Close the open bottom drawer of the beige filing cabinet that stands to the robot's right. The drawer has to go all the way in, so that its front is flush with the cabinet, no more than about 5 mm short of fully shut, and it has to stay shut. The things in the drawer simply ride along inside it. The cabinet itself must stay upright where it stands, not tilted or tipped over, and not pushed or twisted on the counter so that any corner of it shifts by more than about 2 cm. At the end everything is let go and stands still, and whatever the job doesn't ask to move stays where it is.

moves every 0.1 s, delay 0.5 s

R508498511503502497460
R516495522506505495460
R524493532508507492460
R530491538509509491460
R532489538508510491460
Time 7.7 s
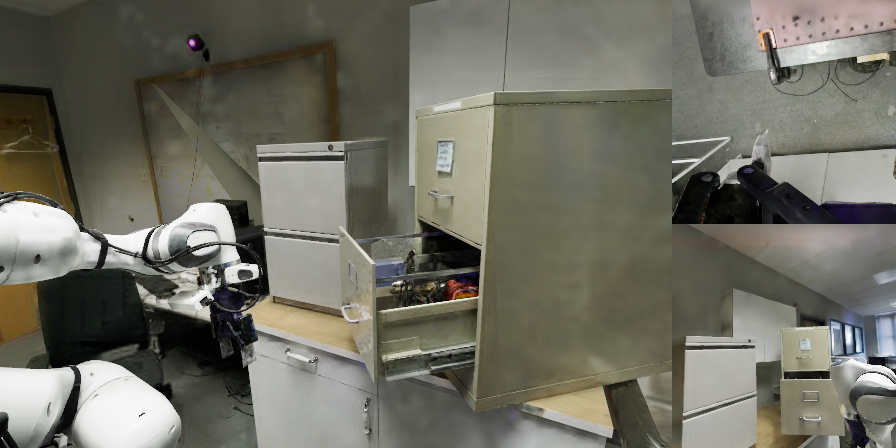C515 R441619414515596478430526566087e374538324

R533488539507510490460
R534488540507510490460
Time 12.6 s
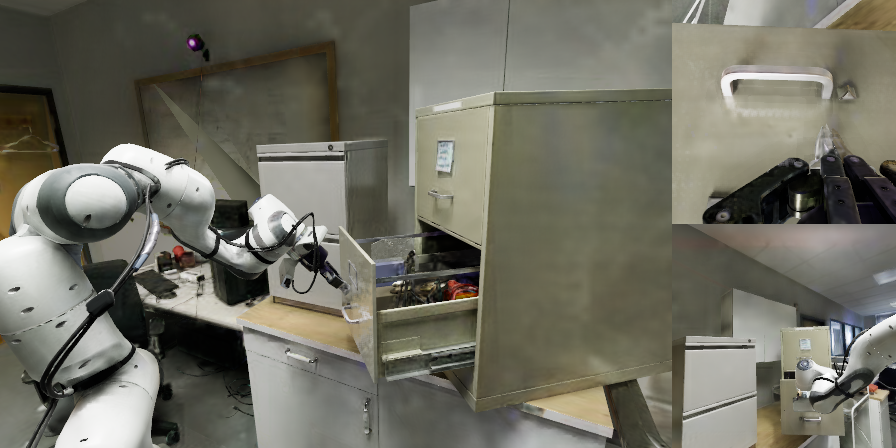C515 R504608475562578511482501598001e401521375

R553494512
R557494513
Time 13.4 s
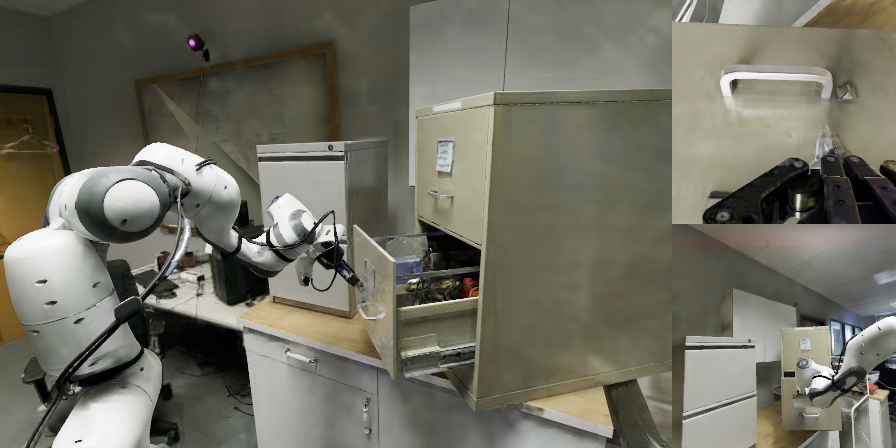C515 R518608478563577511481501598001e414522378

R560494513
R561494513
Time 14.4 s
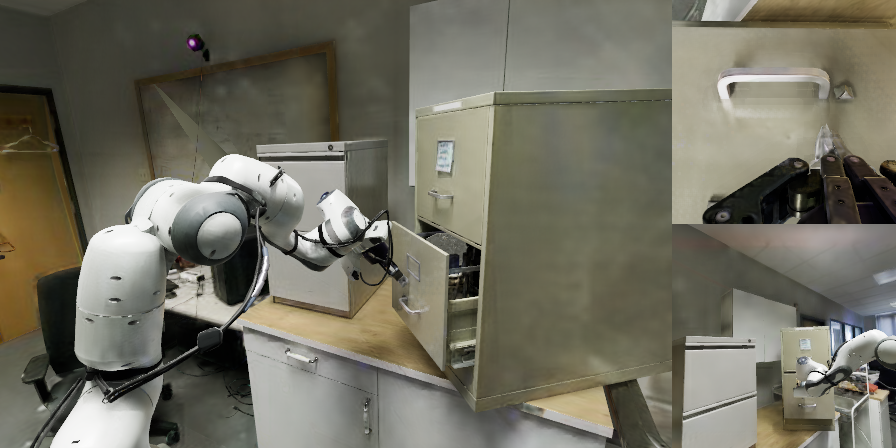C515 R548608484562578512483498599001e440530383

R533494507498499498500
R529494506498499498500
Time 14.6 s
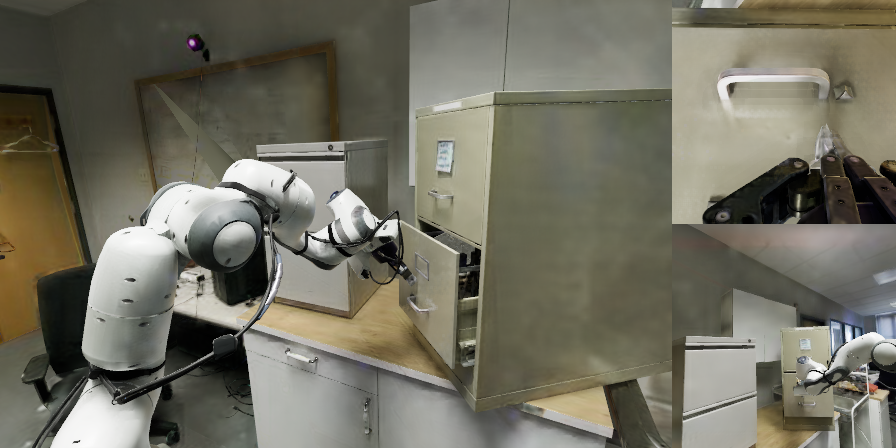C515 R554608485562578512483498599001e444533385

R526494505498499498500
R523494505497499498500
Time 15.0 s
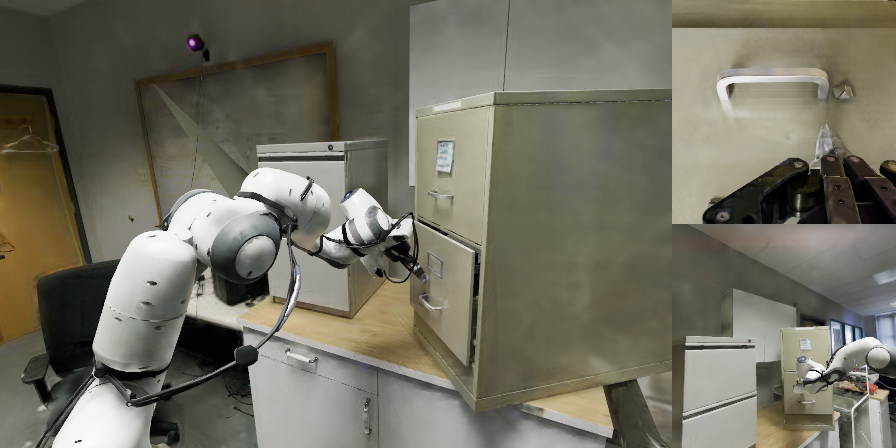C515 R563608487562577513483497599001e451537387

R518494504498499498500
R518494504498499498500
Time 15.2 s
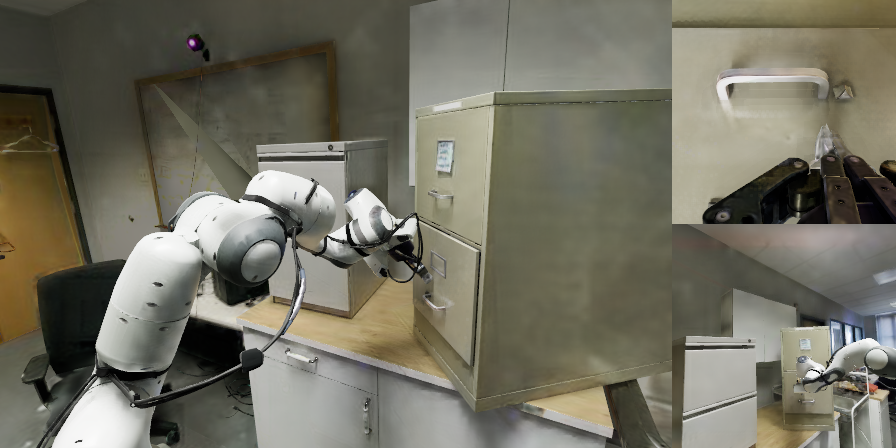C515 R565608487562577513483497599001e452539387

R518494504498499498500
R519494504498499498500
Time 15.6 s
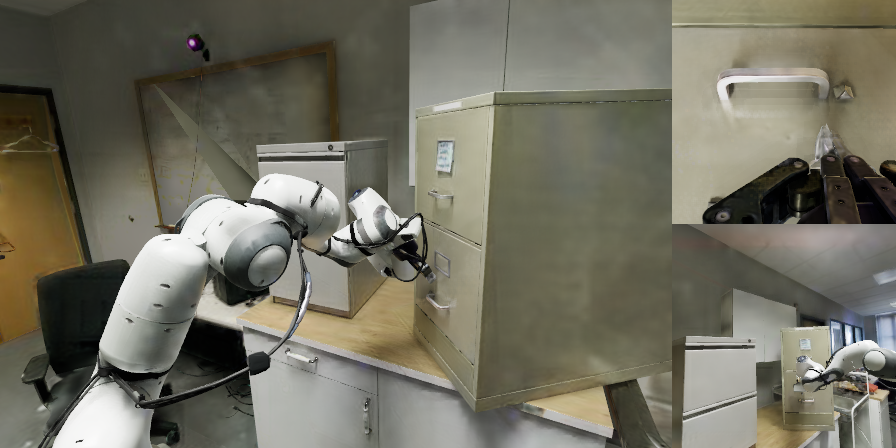C515 R568608488562578512483498599001e454540388

R522494505
R522494505
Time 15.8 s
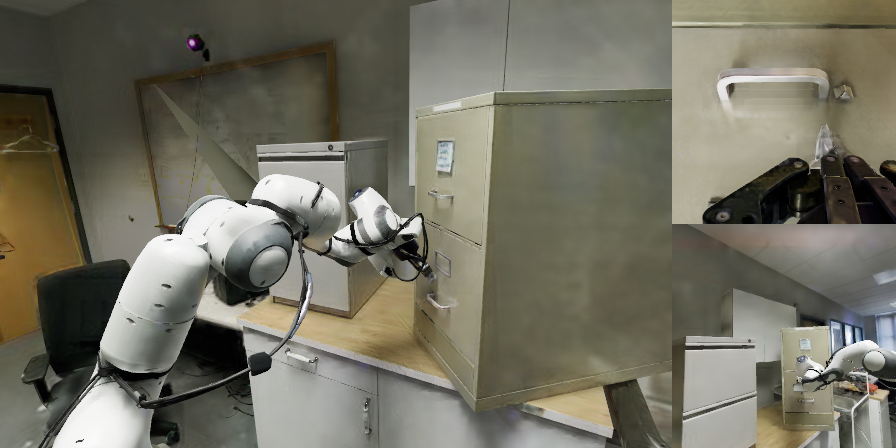C515 R568608488562578512483498599001e455541388

R522494505500499497500
R523494505500499497500
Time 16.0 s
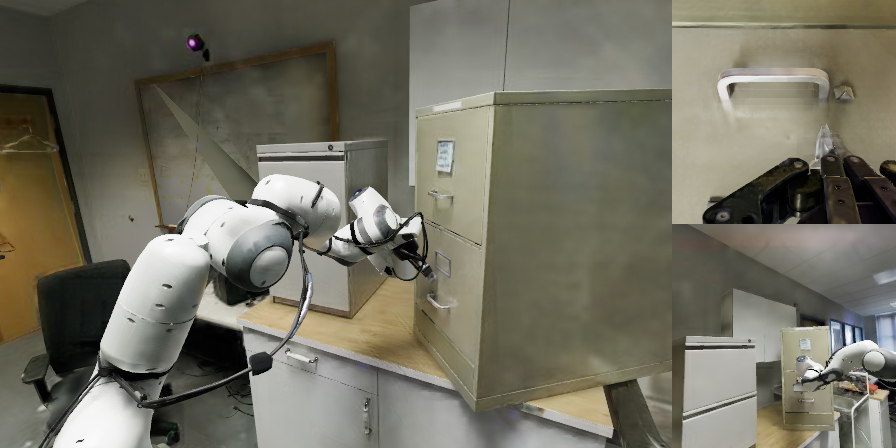C515 R568608488562578511483499599001e455541388

R522494505500499497500
R522494505500499497500
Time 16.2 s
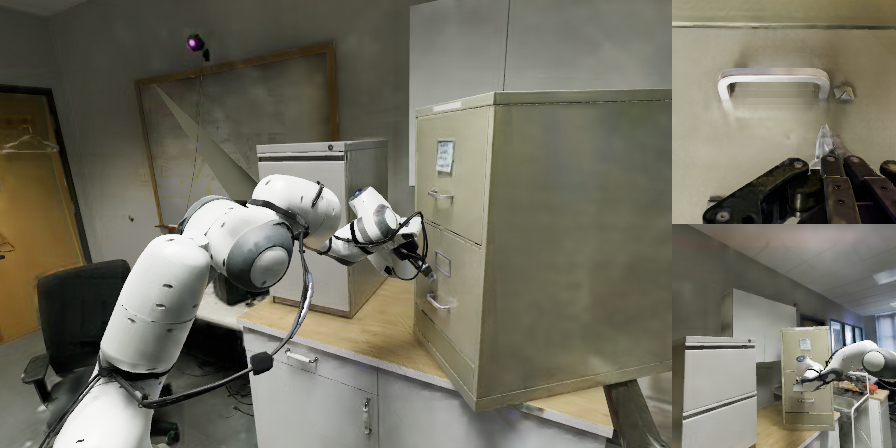C515 R568608488562578511484499599001e455541389

R522494505500499497500
R522494505500499497500
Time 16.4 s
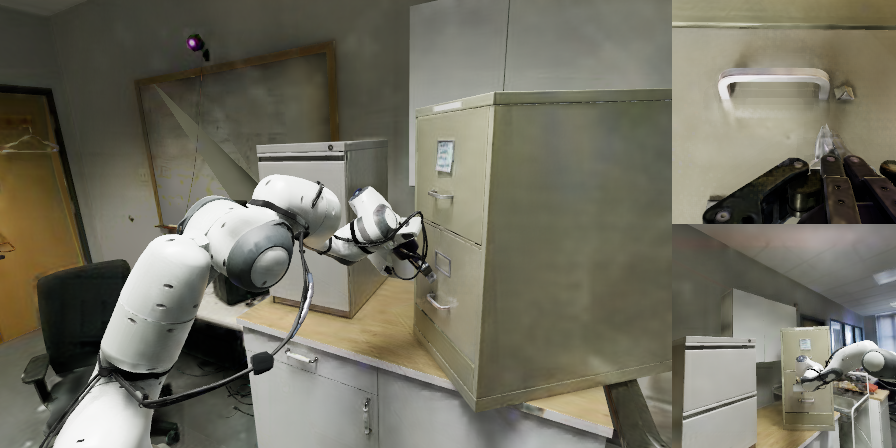C515 R568608488562578511484500599001e455541389

R522494505500499497500
R508494501500499497500
R494494498500499497500
R493494498500499497500
R482494496500499497540
R473494493500499498540
R471495492500500498540
R469495489499500498540
R471495488499500498540
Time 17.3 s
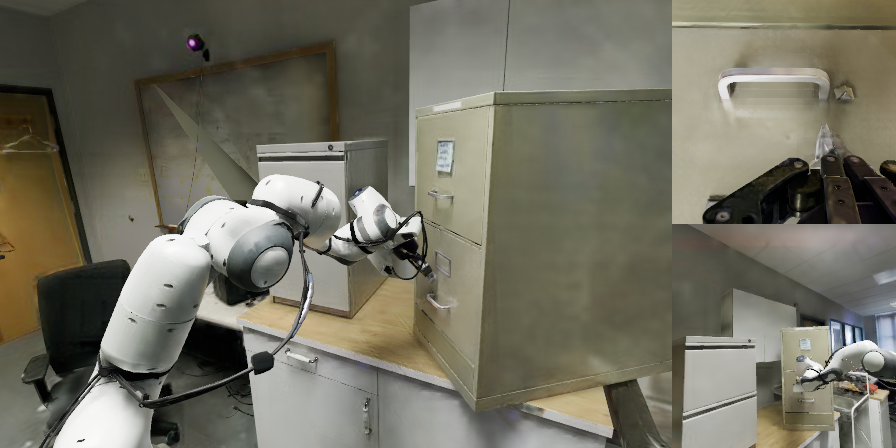C515 R568608488562578511484500599001e455541389

R473496488499500499540
R477497489499500499540
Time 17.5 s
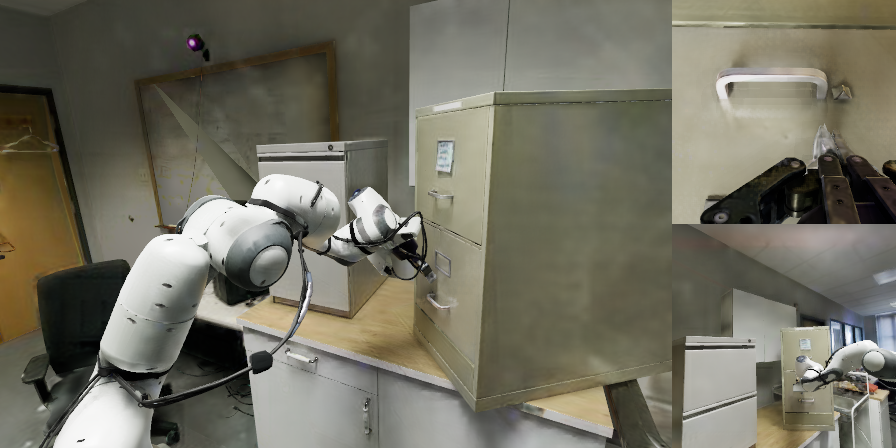C515 R567608488562578512483499599008e454540389

R480497489500500499540
R481498490500500499532
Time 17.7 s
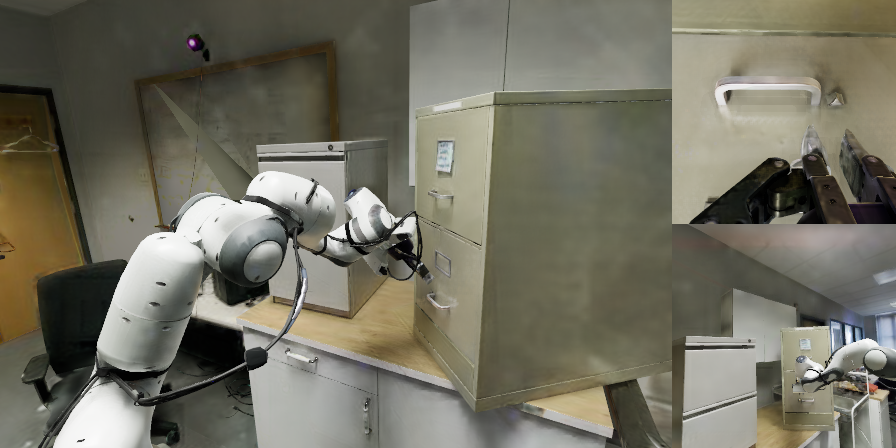C515 R563607488562577512482499598030e451538388

R482498491500501499524
R481497491500501499515
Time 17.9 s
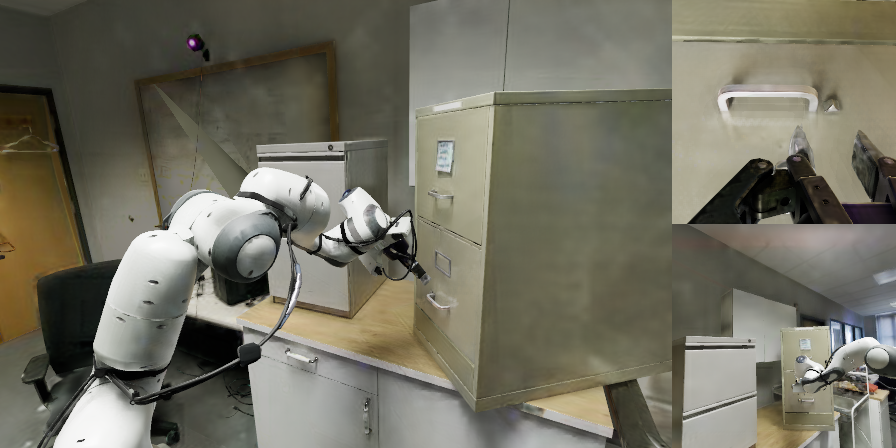C515 R561607488562577512482499598042e450537387

R482497492500500499507
R485497493
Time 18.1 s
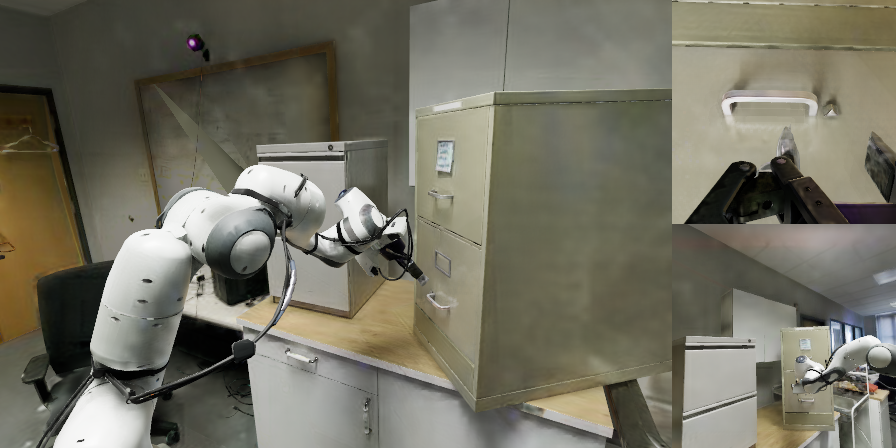C515 R558607487563577512482500598064e447535387

R488497494
R491497494
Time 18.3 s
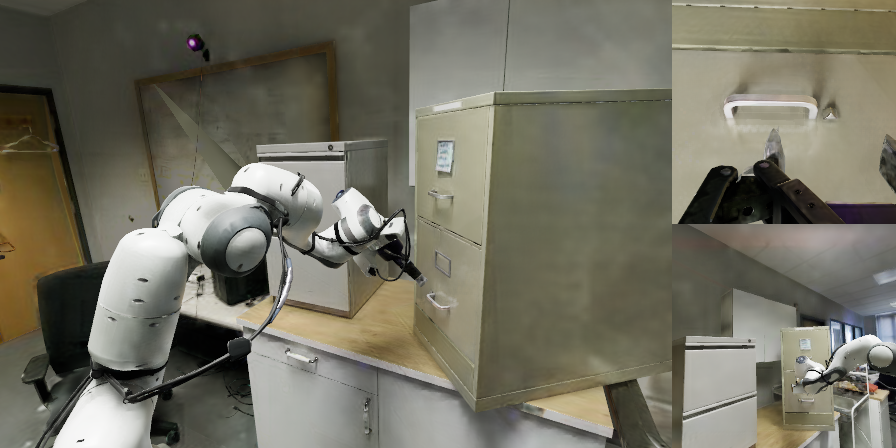C515 R557607487563577512482500598077e446534386

R492497494
R493497495
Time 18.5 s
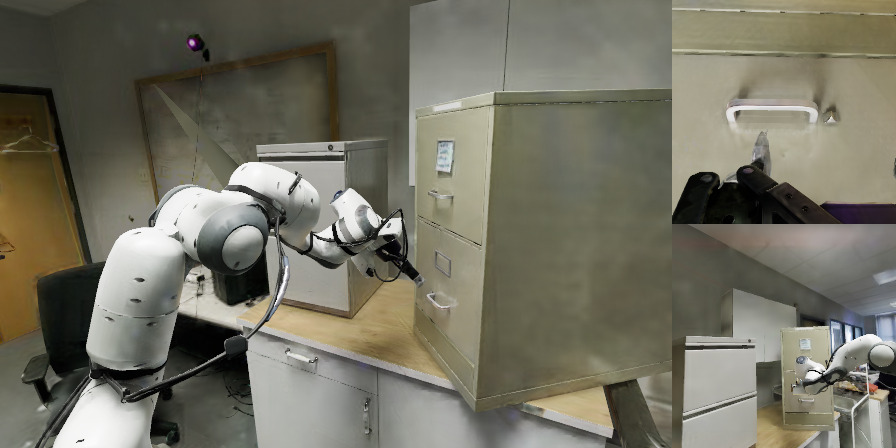C515 R555607486563577511482500598088e445534386

R493497495
R493497495
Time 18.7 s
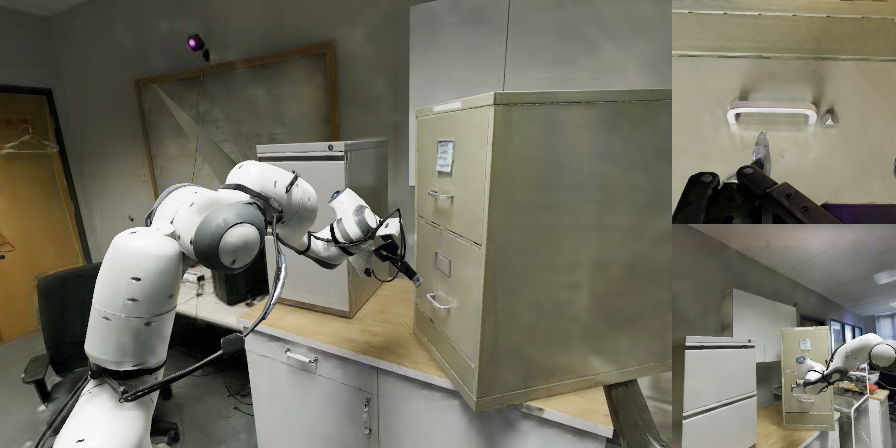C515 R554607486563577512482500598088e444533386

R494498496
R496499498
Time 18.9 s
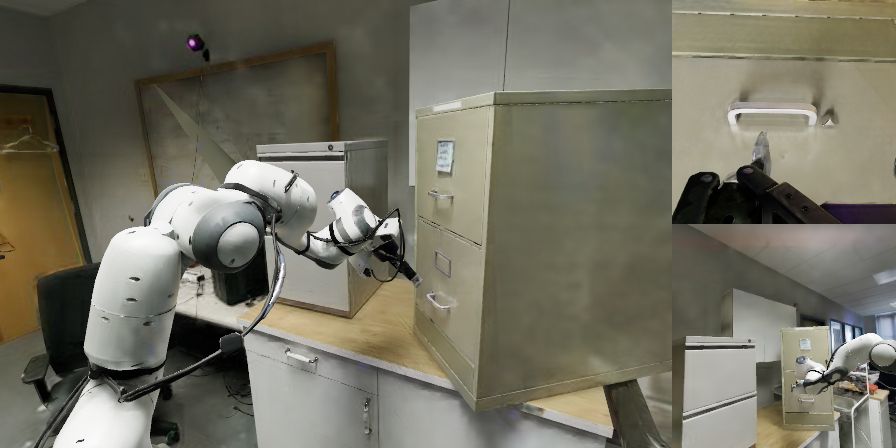C515 R554607486563577511482500598088e444533386

R498500500
hold
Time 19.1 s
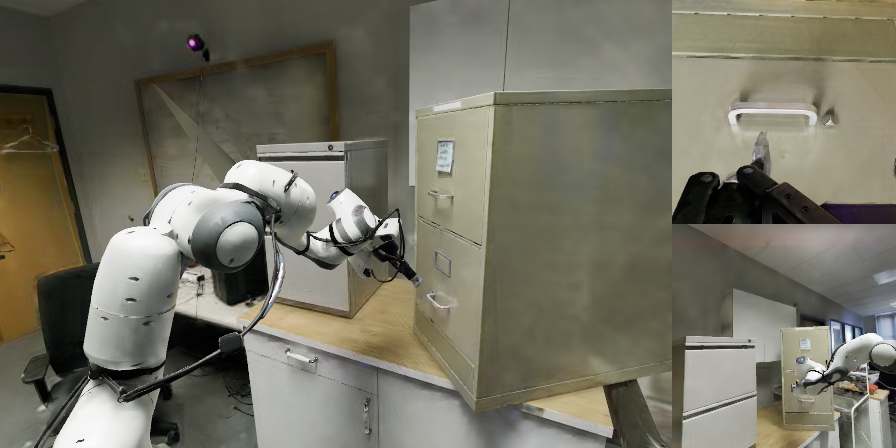C515 R554607486563577512482500598088e444532385

R500501502
R501501502
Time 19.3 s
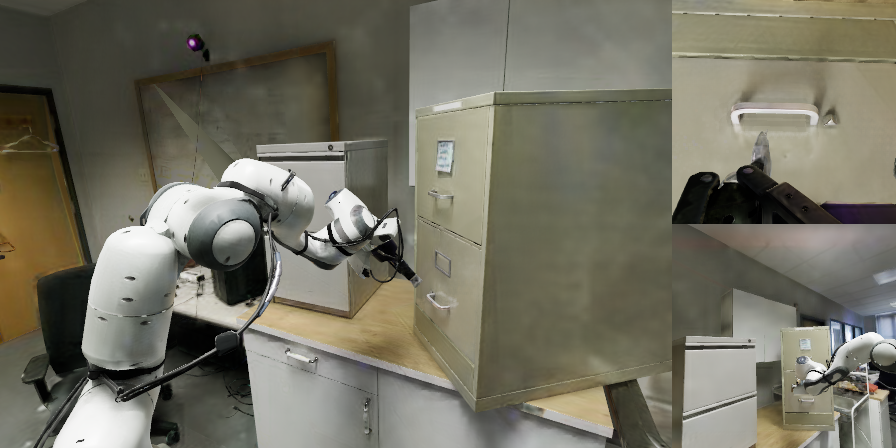C515 R553606485564576512482500598088e443532385

R501501502
R501501502
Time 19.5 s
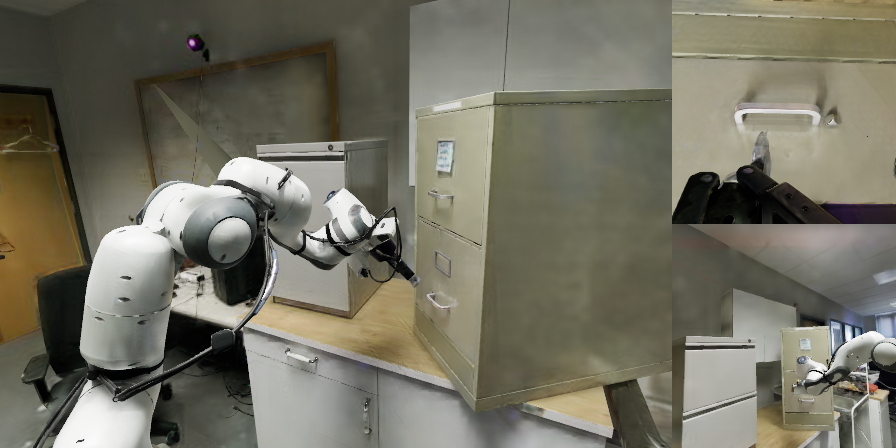C515 R552606484564576511482500598088e442531385

R501501502
R501501502
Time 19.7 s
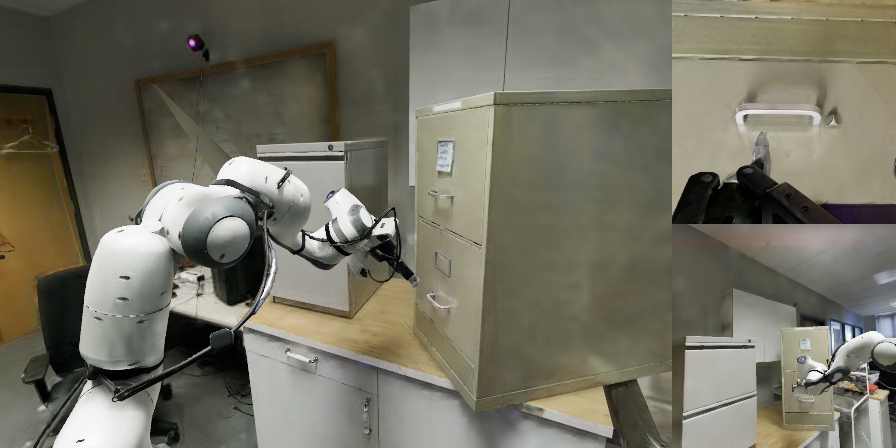C515 R552606484564576511482500598088e441531385

R501501502
R501501502
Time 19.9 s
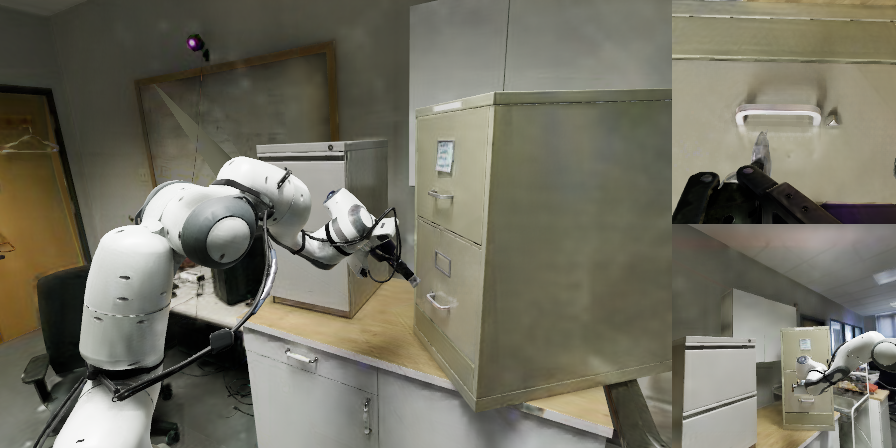C515 R552606484564576511482500598088e441531385

R501501502
R501500502
R501500501
R502500501
R502500501
R502500501
R501499502
R501499502
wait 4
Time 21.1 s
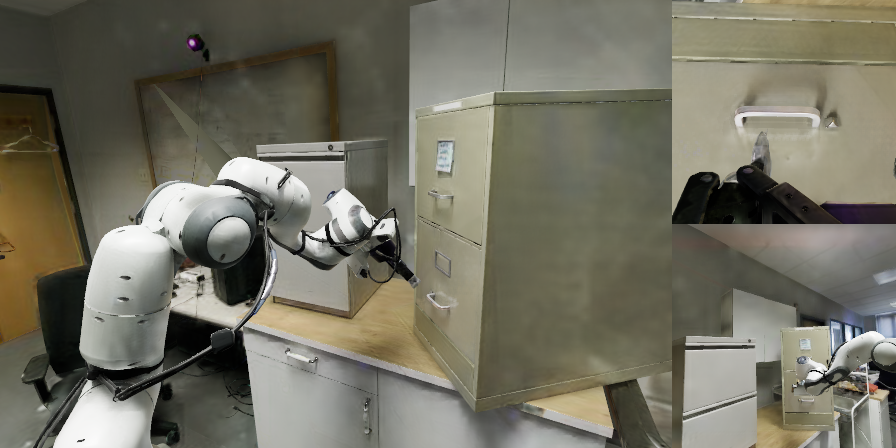C515 R552607484564576511482500598088e441531385

hold
hold
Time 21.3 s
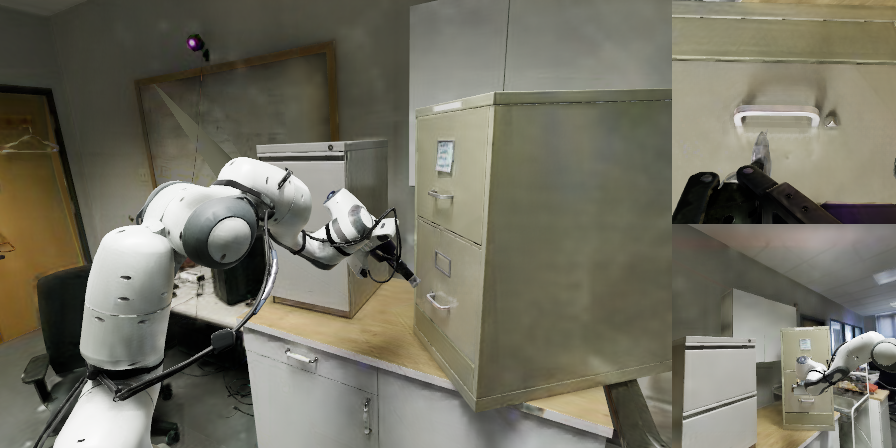C515 R552606485564576512482500598088e442531385

hold
hold
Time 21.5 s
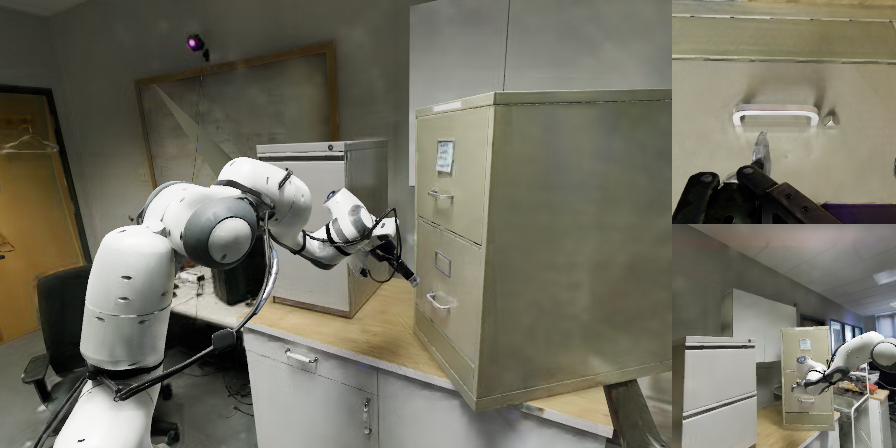C515 R552606485564576512482500598088e442531385

hold
hold
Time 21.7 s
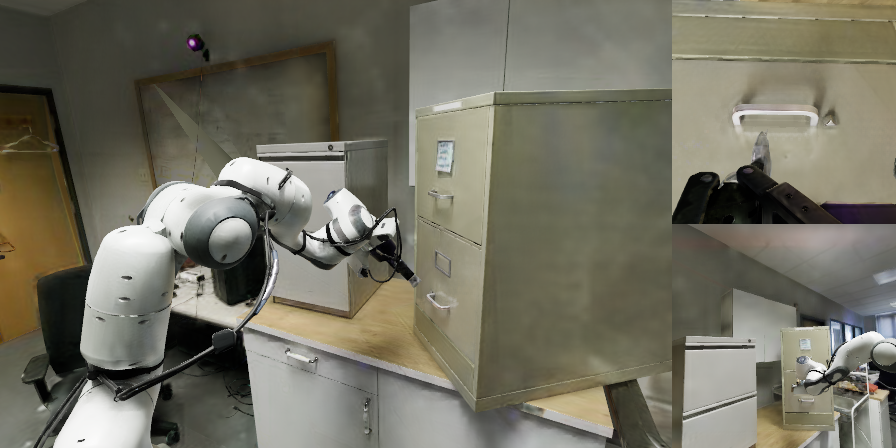C515 R552606485564576512482500598088e442531385

hold
hold
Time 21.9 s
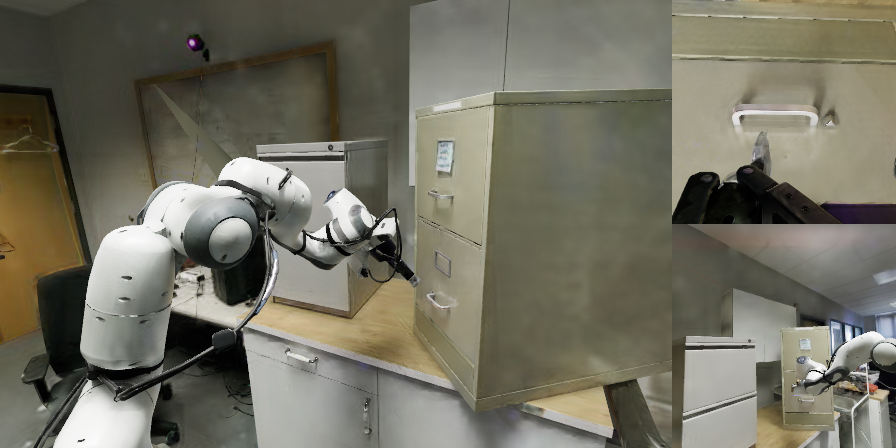C515 R552606485564576512482500598088e442531385

hold
hold
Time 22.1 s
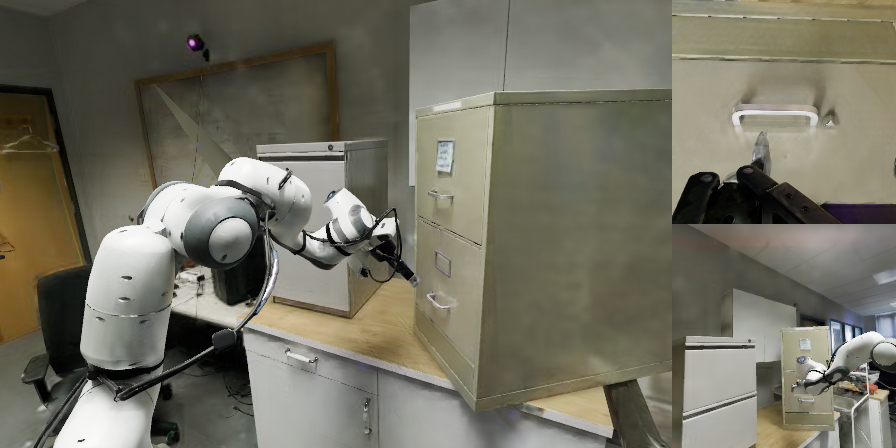C515 R552606485564576512482500598088e442531385

hold
hold
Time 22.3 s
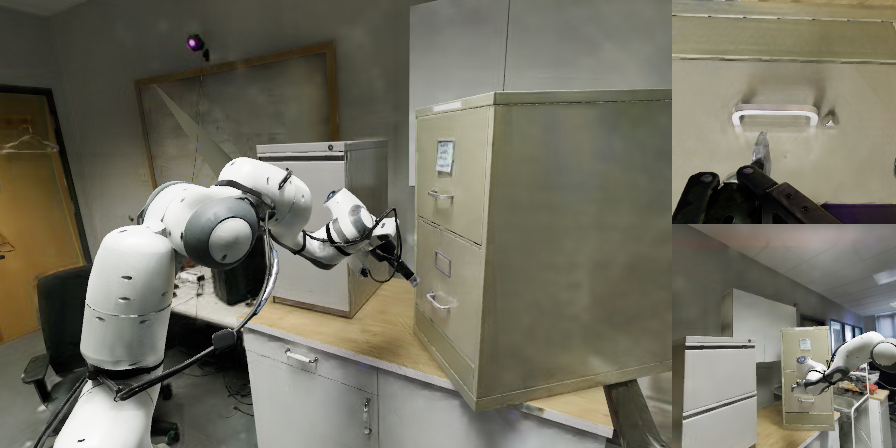C515 R552606485564576512482500598088e442531385

done
